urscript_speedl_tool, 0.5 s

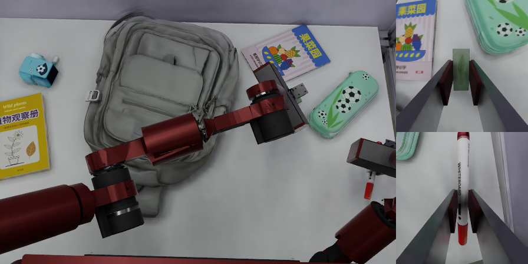R 412 896 241, 11 98 15, 94 -5 -34, 14. L 232 910 416, 39 86 31, 45 12 -89, 20. Camera 969, 0 94 35, 100 0 0

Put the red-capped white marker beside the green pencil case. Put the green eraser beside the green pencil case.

speedl(in_tool([0.000, 0.000, 0.000, 0.00, 0.00, 0.00]), a=5) # right
rq_move(230) # right
speedl(in_tool([0.010, 0.018, 0.017, 0.02, 0.02, 0.04]), a=5) # left
rq_move(216) # left
